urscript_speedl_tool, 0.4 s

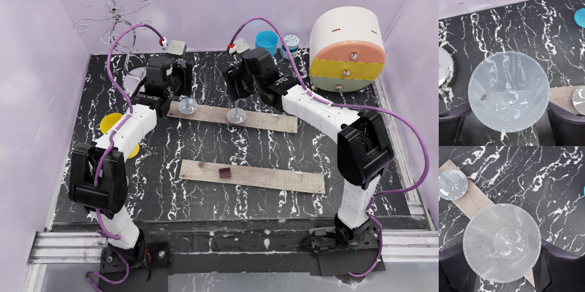R 26 781 636, -49 54 69, 82 0 58, 51. L -139 769 656, 23 41 89, 97 0 -25, 51. Camera 962, -3 88 47, 100 3 0

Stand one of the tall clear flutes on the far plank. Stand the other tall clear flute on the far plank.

speedl(in_tool([-0.019, 0.000, 0.010, 0.00, -0.01, -0.01]), a=5) # right
rq_move(140) # right
speedl(in_tool([-0.025, 0.000, 0.008, 0.01, -0.03, 0.01]), a=5) # left
rq_move(143) # left
